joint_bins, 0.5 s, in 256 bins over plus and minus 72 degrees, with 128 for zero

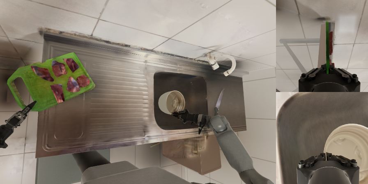R joints 16 -16 -83 94 18 10 -51, 260 -517 82, 16 31 -94, 97 -24 9, 4. L joints 71 -16 29 -89 -134 0 65, 318 276 135, 78 -62 0, 0 0 100, 7. Camera 286 223 903, 12 -49 -86, 0 -87 50

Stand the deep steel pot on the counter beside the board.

130 124 135 132 127 126 120 0 128 129 128 131 130 131 131 0
